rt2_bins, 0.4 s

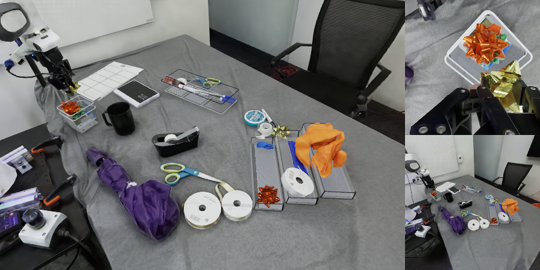R 313 188 158, 10 -5 -99, 49 87 1, 33. Camera 285 -726 614, 39 63 -68, 82 -57 -6

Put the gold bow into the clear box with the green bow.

0 128 128 127 128 128 128 255
